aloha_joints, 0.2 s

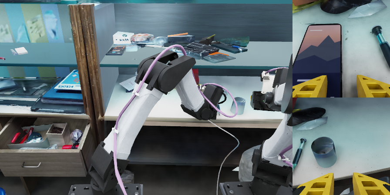R joints -28 64 23 12 -14 -8, 315 -339 113, 86 -18 -47, -20 -98 0, 18. L joints -51 129 72 26 -32 -17, 409 -158 19, 86 -24 -45, -28 -96 -1, 30. Camera -370 113 510, 88 -2 -48, -2 -100 0
[-0.897, 2.253, 1.249, 0.448, -0.550, -0.303, 0.32, -0.483, 1.125, 0.408, 0.208, -0.247, -0.135, 0.19]

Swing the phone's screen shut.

[-0.900, 2.294, 1.237, 0.451, -0.535, -0.322, 0.32, -0.483, 1.125, 0.408, 0.208, -0.247, -0.135, 0.20]
